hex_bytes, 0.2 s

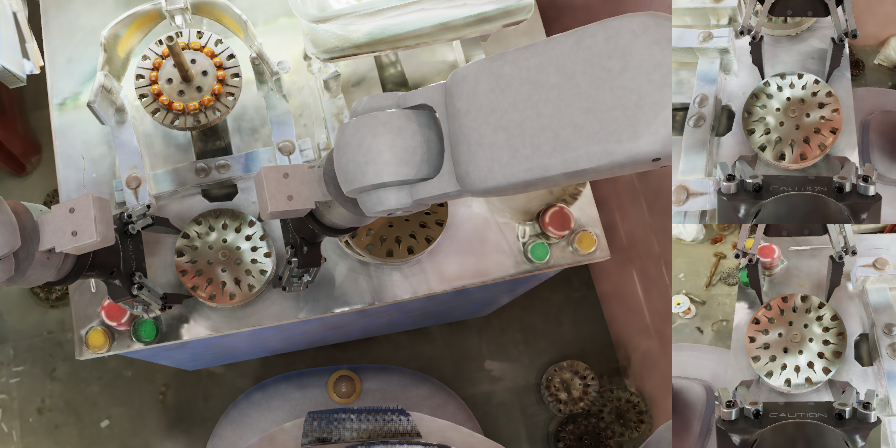R -82 807 166, -44 90 -8, -18 0 98, 77. L -179 805 150, 43 90 9, 20 0 -98, 77. Camera 836, 0 97 24, 100 0 0

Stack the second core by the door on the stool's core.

7EF8026678058047FE3D09077FB6EC7F98057F53D4
